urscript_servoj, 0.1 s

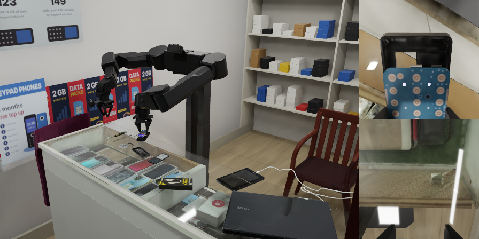R joints -64 70 86 -118 -87 -47 70, 440 -350 101, 0 0 -100, 1 -100 0, 35. L joints 73 6 -108 91 54 -46 -67, 365 -107 37, 1 0 -100, -50 87 -1, 38. Torso joints 0. Base. Camera 1605 1243 772, -71 -62 -34, -66 75 0
servoj([-1.1137, 1.2256, 1.4968, -2.0561, -1.5241, -0.8228, 1.2201]) # right
rq_move(165) # right
servoj([1.2680, 0.0972, -1.8913, 1.5808, 0.9468, -0.8044, -1.1736]) # left
rq_move(158) # left
set_torso([0.000])
set_base([0.000, 0.000, 0.0000])

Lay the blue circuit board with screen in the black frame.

rq_move(164) # right
servoj([1.2577, 0.0995, -1.8958, 1.5665, 0.9330, -0.8044, -1.1655]) # left
rq_move(255) # left
set_base([0.000, 0.000, -0.0005])
